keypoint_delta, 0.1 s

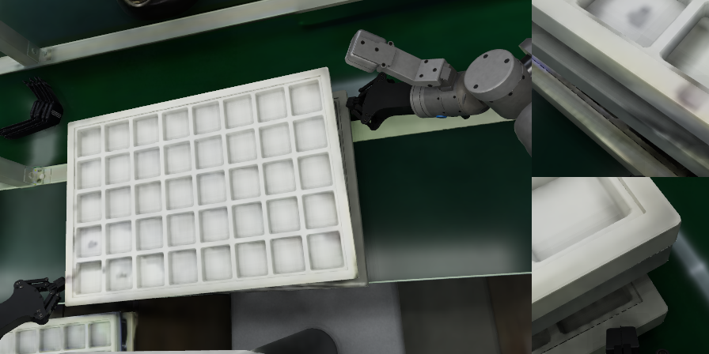R -36 685 313, -73 62 28, 36 0 93, 0. L -570 693 25, 54 62 57, 73 0 -69, 0. Camera 755, -25 93 27, 97 26 0

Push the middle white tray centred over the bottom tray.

R490516498499499499499499499 L513514500499500501499500500
